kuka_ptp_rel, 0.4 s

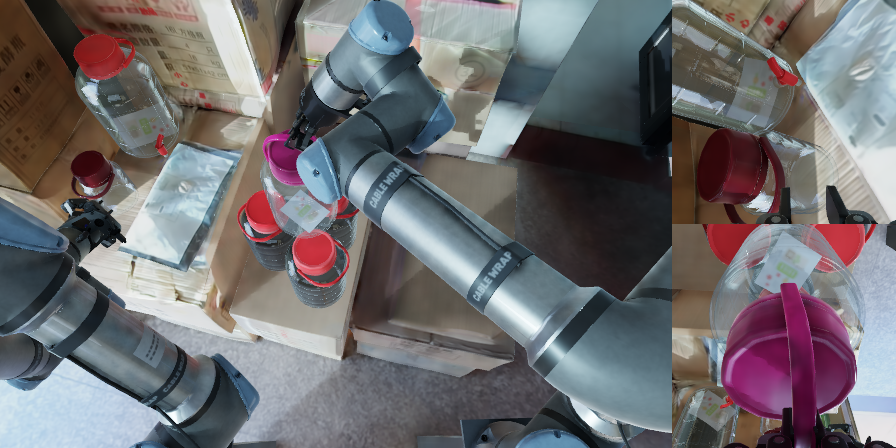R joints -50 -104 -87 -55 109 144, 556 86 1168, 9 48 -87, -98 19 0, 13. L joints -38 -123 -132 27 55 94, 565 570 908, 79 8 -61, -49 -53 -70, 28. Camera 60 6 1832, 43 0 -90, -3 -100 -2

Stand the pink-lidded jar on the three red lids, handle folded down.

R: PTP_REL {A1 0.01, A2 -0.38, A3 -1.07, A4 1.39, A5 -0.01, A6 0.01}
R: GRIP(0.0)
L: GRIP(28.2)
